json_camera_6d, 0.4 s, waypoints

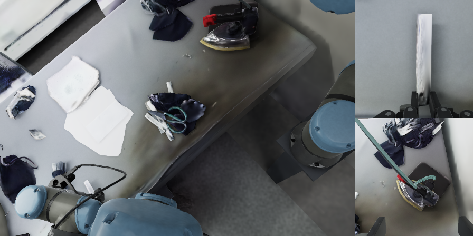R 181 -359 554, -6 -8 100, 80 -60 0, 88. L -271 298 863, 22 32 92, 76 -65 5, 17. Camera 864, -22 -32 -92
{"right": {"position": [0.181, -0.359, 0.554], "rotation": [-0.593, -0.799, -0.099, 0.803, -0.595, -0.001], "gripper": 0.088}, "left": {"position": [-0.271, 0.298, 0.863], "rotation": [-0.614, -0.688, 0.386, 0.758, -0.651, 0.045], "gripper": 0.017}}

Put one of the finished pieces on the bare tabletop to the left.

{"right": {"position": [0.181, -0.359, 0.554], "rotation": [-0.593, -0.799, -0.099, 0.803, -0.595, -0.001], "gripper": 0.088}, "left": {"position": [-0.269, 0.301, 0.870], "rotation": [-0.615, -0.686, 0.388, 0.756, -0.653, 0.045], "gripper": 0.000}}
